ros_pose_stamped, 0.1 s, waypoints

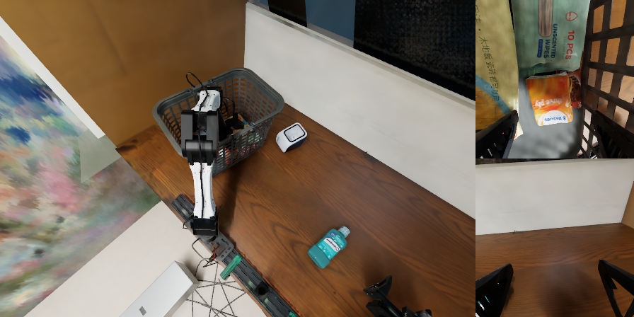R 242 -268 181, 99 -7 -8, -7 -100 -2, 97. L 298 454 92, 4 -34 -94, -24 -92 32, 80. Camera -44 64 819, 38 36 -85, 69 -72 0
right_pose: {position: {x: 0.2416, y: -0.2681, z: 0.1812}, orientation: {x: 0.733, y: -0.031, z: 0.679, w: 0.018}}
right_gripper: {position: 0.0966}
left_pose: {position: {x: 0.2983, y: 0.4539, z: 0.0921}, orientation: {x: 0.978, y: -0.113, z: 0.040, w: 0.169}}
left_gripper: {position: 0.0797}

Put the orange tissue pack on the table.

right_pose: {position: {x: 0.2416, y: -0.2681, z: 0.1815}, orientation: {x: 0.733, y: -0.031, z: 0.680, w: 0.018}}
left_pose: {position: {x: 0.2975, y: 0.4433, z: 0.0557}, orientation: {x: 0.985, y: -0.051, z: 0.052, w: 0.156}}
left_gripper: {position: 0.0790}
